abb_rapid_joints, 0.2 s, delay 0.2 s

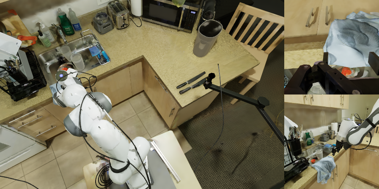R joints 28 31 -12 -109 1 161 18, 693 202 112, 37 1 -93, -3 100 0, 70. Camera -143 -4 1306, 42 -18 -89, -39 -92 0
MoveAbsJ [28.2,31.1,-11.7,-109.2,0.6,160.6,18.2], vmax, fine, tool0;
g_MoveTo 70.1;

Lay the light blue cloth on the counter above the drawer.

MoveAbsJ [29.7,44.1,-8.6,-86.6,0.9,149.4,18.2], vmax, fine, tool0;
g_MoveTo 70.3;
